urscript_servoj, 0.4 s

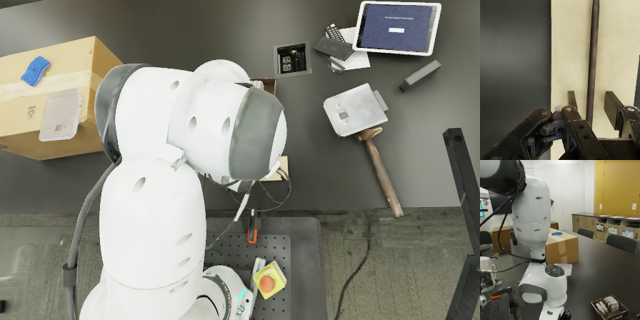R joints -20 46 8 -141 11 186 61, 384 -68 24, -1 9 -100, 100 4 -1, 35. Camera 147 -203 954, 28 20 -94, 3 -98 -20
servoj([-0.3551, 0.8065, 0.1475, -2.4695, 0.1992, 3.2470, 1.0733])
rq_move(155)

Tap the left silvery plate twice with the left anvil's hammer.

servoj([-0.2251, 0.5932, 0.0815, -2.5942, 0.1935, 3.1864, 1.0692])
rq_move(37)
